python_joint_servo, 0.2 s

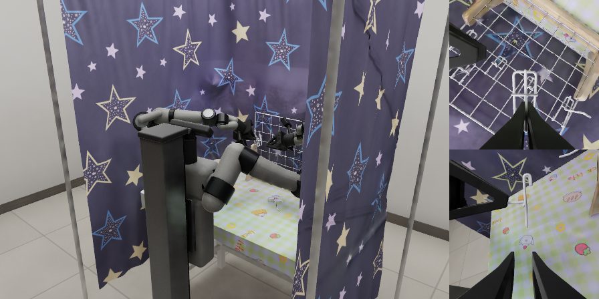R joints -45 47 -9 -109 61 72 -63, 505 -76 281, -3 92 -40, 83 -20 -52, 17. L joints 34 136 101 -129 17 4 -52, 501 3 302, 72 -32 -61, -8 84 -54, 2. Torso joints 450. Base. Camera -957 -834 857, 77 53 -34, 57 -82 0
right.servo_j([-0.789, 0.813, -0.155, -1.900, 1.060, 1.257, -1.105])
right.gripper.move(0.017)
left.servo_j([0.596, 2.366, 1.762, -2.259, 0.291, 0.063, -0.899])
left.gripper.move(0.002)
torso.move(0.450)
base.move(0.000, 0.000, 0.000)

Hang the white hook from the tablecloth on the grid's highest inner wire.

right.servo_j([-0.768, 0.932, -0.149, -1.928, 1.088, 1.206, -1.147])
right.gripper.move(0.023)
left.servo_j([0.578, 2.382, 1.724, -2.233, 0.203, 0.023, -0.900])
left.gripper.move(0.000)
